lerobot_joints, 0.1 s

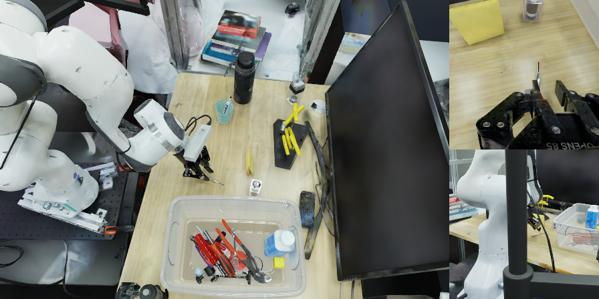R joints -1 11 10 -148 -116 158 -40, 463 55 50, 54 -25 -80, -38 -92 3, 30. Camera 530 -382 977, -1 50 -86, 100 1 0
{"j1.pos": -1.2, "j2.pos": 10.8, "j3.pos": 9.9, "j4.pos": -147.7, "j5.pos": -115.8, "j6.pos": 157.6, "j7.pos": -40.1, "grip.pos": 34}

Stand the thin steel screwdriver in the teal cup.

{"j1.pos": -0.9, "j2.pos": 12.6, "j3.pos": 10.5, "j4.pos": -146.4, "j5.pos": -116.9, "j6.pos": 157.4, "j7.pos": -37.0, "grip.pos": 34}
